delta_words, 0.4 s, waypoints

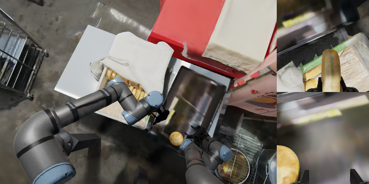R 347 1299 19, -41 81 42, 72 1 69, 63. L 72 1095 143, -1 100 0, -77 -1 -64, 26. Camera 1346, 0 98 22, 100 0 0

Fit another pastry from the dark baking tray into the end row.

R right 0 close 1 L left 127 down 12 away 117 cw 27 tipright 1 close 1
